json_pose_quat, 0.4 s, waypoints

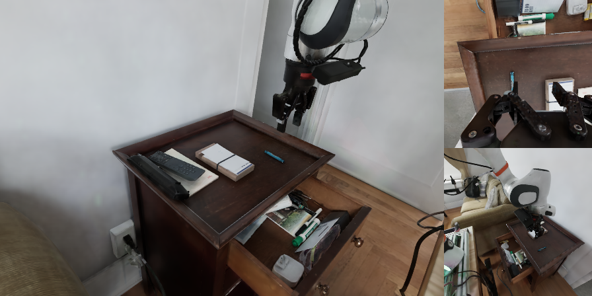R 494 -108 148, -1 -2 -100, 7 100 -2, 61. Camera 185 467 443, 59 -62 -52, -69 -72 7
{"arm": {"position": [0.494, -0.108, 0.148], "rotation": [0.005, -0.036, -0.999, 0.012], "gripper": 0.061}}

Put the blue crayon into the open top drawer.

{"arm": {"position": [0.547, -0.158, 0.046], "rotation": [0.002, -0.017, -1.000, -0.001], "gripper": 0.060}}
